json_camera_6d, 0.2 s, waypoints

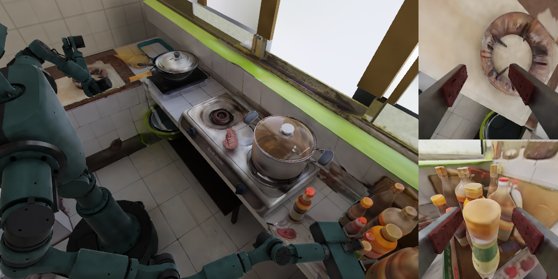R 452 317 669, 96 7 27, 13 74 -66, 56. L -847 -414 1479, -28 37 89, 33 -83 45, 48. Camera 963, -1 -67 -75
{"right": {"position": [0.452, 0.317, 0.669], "rotation": [0.252, -0.665, -0.703, 0.129, 0.743, -0.657], "gripper": 0.056}, "left": {"position": [-0.847, -0.414, 1.479], "rotation": [-0.901, -0.421, -0.109, 0.332, -0.829, 0.450], "gripper": 0.048}}

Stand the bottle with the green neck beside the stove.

{"right": {"position": [0.452, 0.317, 0.670], "rotation": [0.251, -0.668, -0.701, 0.139, 0.741, -0.656], "gripper": 0.014}, "left": {"position": [-0.847, -0.414, 1.479], "rotation": [-0.901, -0.420, -0.109, 0.332, -0.829, 0.451], "gripper": 0.048}}
